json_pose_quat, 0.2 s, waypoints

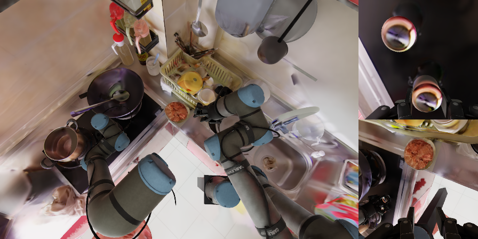R 339 -82 331, 4 44 -90, -36 -83 -42, 36. L 300 362 39, 0 -1 -100, 88 47 -1, 44. Camera 96 -1 1095, 29 1 -96, 4 -100 0
{"right": {"position": [0.339, -0.082, 0.331], "rotation": [0.225, -0.957, 0.181, 0.023], "gripper": 0.036}, "left": {"position": [0.300, 0.362, 0.039], "rotation": [0.003, 0.513, 0.858, -0.005], "gripper": 0.044}}

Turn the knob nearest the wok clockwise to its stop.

{"right": {"position": [0.340, -0.082, 0.331]}, "left": {"position": [0.296, 0.365, 0.042], "rotation": [0.000, 0.512, 0.859, 0.003], "gripper": 0.042}}
